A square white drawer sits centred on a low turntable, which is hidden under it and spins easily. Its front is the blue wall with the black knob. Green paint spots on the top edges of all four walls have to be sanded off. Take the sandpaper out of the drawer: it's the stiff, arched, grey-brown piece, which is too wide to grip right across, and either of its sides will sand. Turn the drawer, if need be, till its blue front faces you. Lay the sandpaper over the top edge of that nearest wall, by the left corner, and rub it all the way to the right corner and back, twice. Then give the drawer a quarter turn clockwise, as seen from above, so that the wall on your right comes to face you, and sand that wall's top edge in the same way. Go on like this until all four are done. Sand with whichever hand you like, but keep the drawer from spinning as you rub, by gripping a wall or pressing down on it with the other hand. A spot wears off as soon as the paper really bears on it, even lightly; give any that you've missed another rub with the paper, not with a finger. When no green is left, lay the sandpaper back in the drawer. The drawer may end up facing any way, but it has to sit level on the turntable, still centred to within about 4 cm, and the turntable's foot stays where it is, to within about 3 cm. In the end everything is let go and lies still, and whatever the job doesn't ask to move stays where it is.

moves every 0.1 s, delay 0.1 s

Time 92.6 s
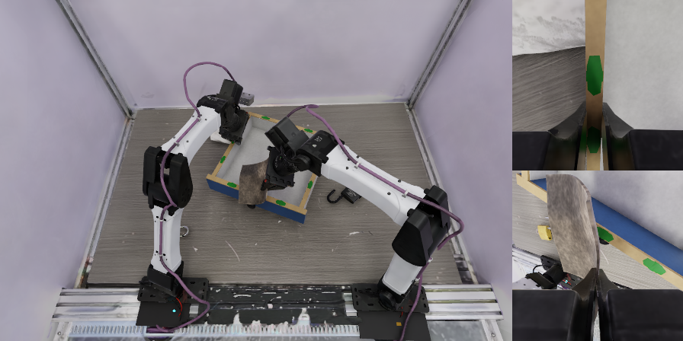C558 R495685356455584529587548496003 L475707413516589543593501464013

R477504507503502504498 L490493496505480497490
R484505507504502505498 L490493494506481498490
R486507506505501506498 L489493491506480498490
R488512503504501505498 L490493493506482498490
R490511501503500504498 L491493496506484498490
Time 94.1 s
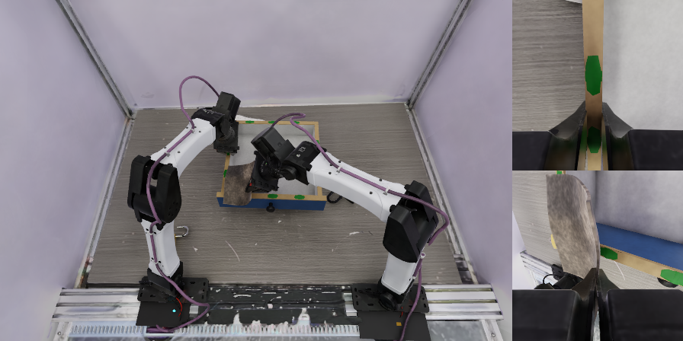C558 R485690358449579533583555497003 L470707403502589546600501494013

L497493504505497500490
R501502500 L497493505505498500490
R501504499 L497493505505498500490
R501504499 L498494506504499500490
R500503500 L499494507504500500490
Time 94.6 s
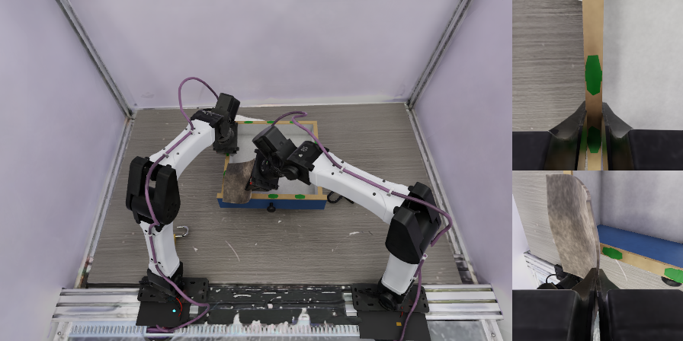C558 R485689358448578534583556498003 L469707402501588547600501496013

R500502500 L500494507504500500490
L500494507504500500490
L500495507504500500490
L500495506503500500490
L500495506503499500490
L499496505
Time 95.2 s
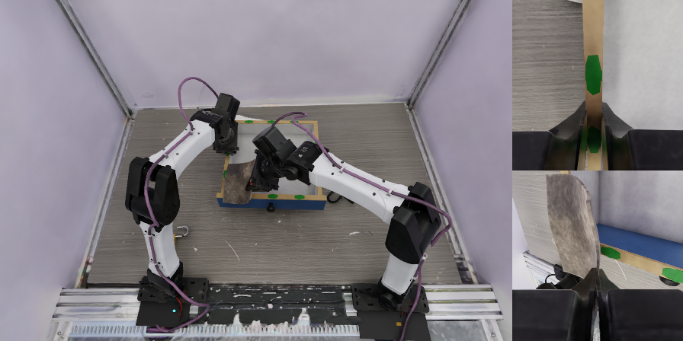C558 R486689358448578534583556498003 L469707403502588548600501495013

L499497505
L499497504
L499497504
L499497503
L500497502
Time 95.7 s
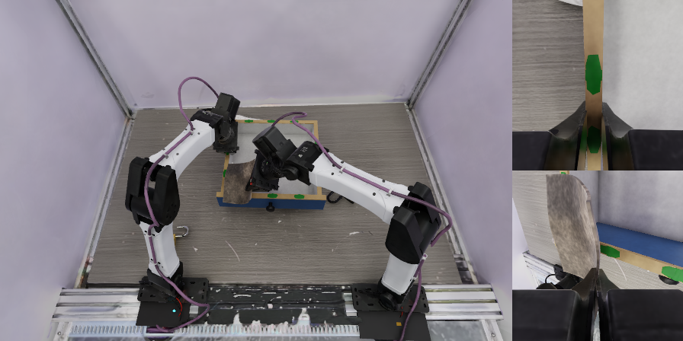C558 R486689358448578534583556498003 L469706403501587549600502495013

L500498502
L500498501
hold
hold
hold
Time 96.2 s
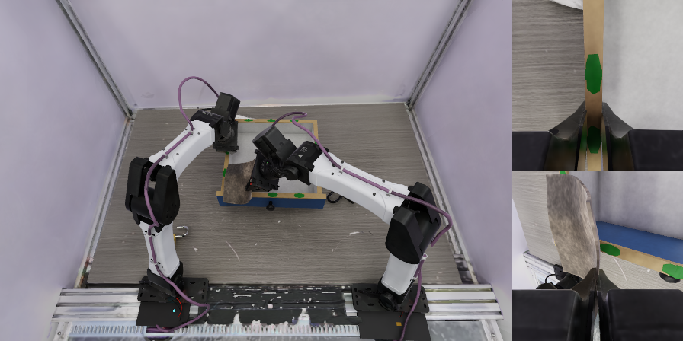C558 R486689358448579534583556498003 L469706404501587550600502496013

hold
R500504501
R499506502
R499506502
R499509502
R499511502
R500510502
R500513502
R500515502
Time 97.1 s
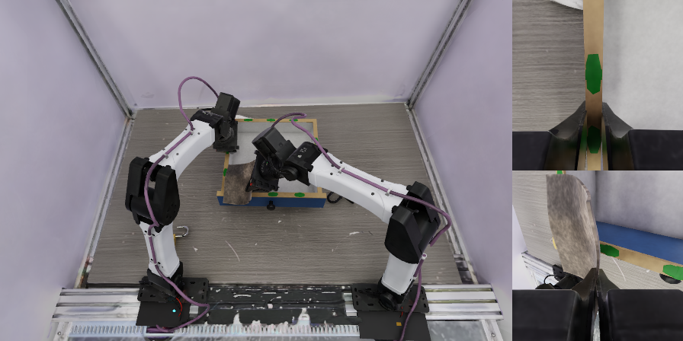C558 R486690358448579534583555497003 L469706404500587550600502496013

R500513502
R500513502
R499513503
R499514503
R500515503
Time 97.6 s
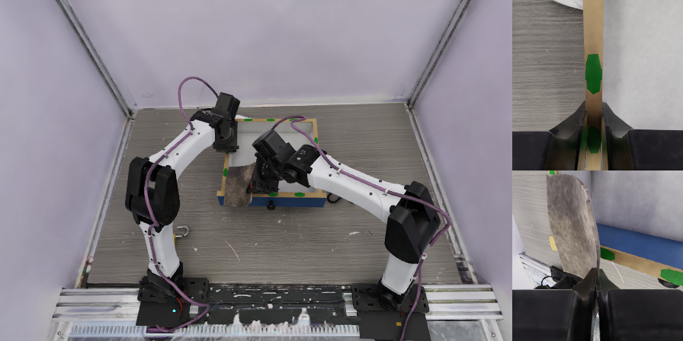C558 R486693358449579533583555497003 L469706404500587550600502496013

R500515502
R500515502
R500515502
R500514503
R500515503
